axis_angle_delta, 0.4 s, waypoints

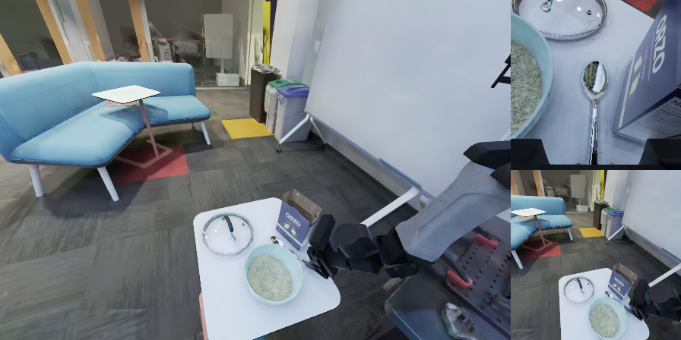R 371 287 21, 72 22 -66, 41 -90 15, 29. Camera 223 640 567, 66 -48 -58, -53 -84 9

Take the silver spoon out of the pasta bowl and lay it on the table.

position: -0.7 0.1 6.6; rotation: 0.89 -0.45 0.08 0.9; gripper: 6.9
